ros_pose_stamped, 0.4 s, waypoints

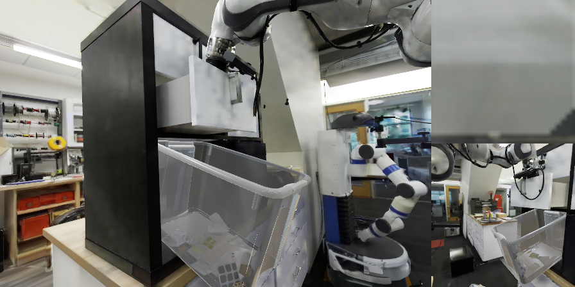R 752 24 462, 34 -1 -94, 3 100 0, 76. Camera 376 521 337, 57 -82 4, -82 -57 -5
pose: {position: {x: 0.7524, y: 0.0244, z: 0.4625}, orientation: {x: 0.013, y: 0.985, z: -0.003, w: 0.172}}
gripper: {position: 0.0762}

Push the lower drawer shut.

pose: {position: {x: 0.7536, y: 0.0226, z: 0.5327}, orientation: {x: 0.009, y: 0.966, z: -0.001, w: 0.257}}
gripper: {position: 0.0756}
